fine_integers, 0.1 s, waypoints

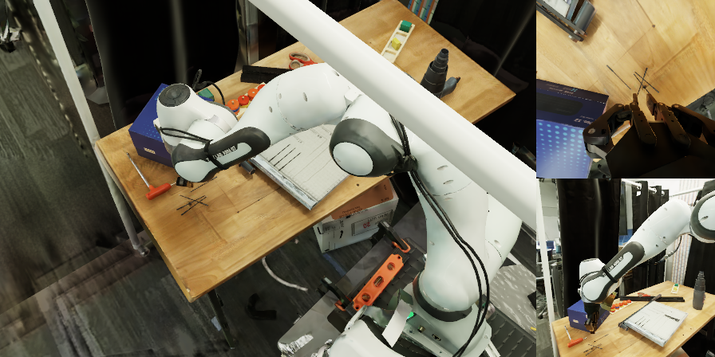R 638 224 92, 2 1 -100, -63 77 -1, 17. Camera -41 552 1234, 40 -36 -84, -67 -74 -1
63827,22372,9165,-10501,29380,-25,1706

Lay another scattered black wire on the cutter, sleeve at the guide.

65493,24610,4577,-7264,30594,51,1715
